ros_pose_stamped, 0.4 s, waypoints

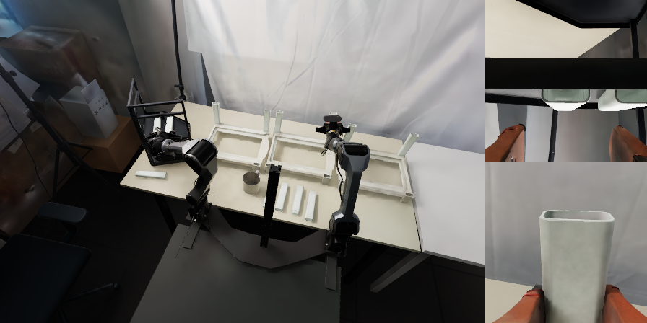R 574 -232 173, 97 -2 -23, 2 -98 18, 34. L 225 534 222, 79 33 -52, -37 93 2, 52. Camera -542 -38 1048, 64 17 -75, 25 -97 0
right_pose: {position: {x: 0.5743, y: -0.2319, z: 0.1732}, orientation: {x: 0.782, y: 0.063, z: 0.616, w: 0.065}}
right_gripper: {position: 0.0343}
left_pose: {position: {x: 0.2249, y: 0.5343, z: 0.2223}, orientation: {x: -0.161, y: 0.858, z: 0.103, w: 0.477}}
left_gripper: {position: 0.0518}

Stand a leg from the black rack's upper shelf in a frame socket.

right_pose: {position: {x: 0.5748, y: -0.2329, z: 0.1760}, orientation: {x: 0.780, y: 0.060, z: 0.619, w: 0.066}}
right_gripper: {position: 0.0000}
left_pose: {position: {x: 0.2277, y: 0.5334, z: 0.2203}, orientation: {x: -0.164, y: 0.856, z: 0.090, w: 0.482}}
left_gripper: {position: 0.0506}
